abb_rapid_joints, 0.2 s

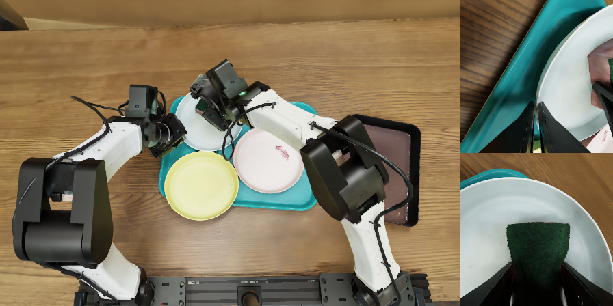R joints 35 133 98 -26 -6 -18, 451 83 32, 35 37 -86, 81 -59 8, 46. L joints -3 107 57 -20 17 -40, 378 174 27, 30 -32 -90, 47 -77 43, 2. Camera 67 37 788, 33 1 -95, -2 -100 -2
T_ROB_R: MoveAbsJ [34.7,133.3,98.2,-26.0,-5.6,-18.0], vmax, fine, tool0;
T_ROB_R: g_MoveTo 45.6;
T_ROB_L: MoveAbsJ [-3.3,107.2,57.2,-20.4,16.8,-39.9], vmax, fine, tool0;
T_ROB_L: g_MoveTo 2.3;

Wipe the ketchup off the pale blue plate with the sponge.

T_ROB_R: MoveAbsJ [35.1,138.2,104.7,-29.2,-5.1,-17.8], vmax, fine, tool0;
T_ROB_R: g_MoveTo 40.1;
T_ROB_L: MoveAbsJ [-3.3,107.2,57.2,-20.3,16.8,-40.1], vmax, fine, tool0;
T_ROB_L: g_MoveTo 0.0;
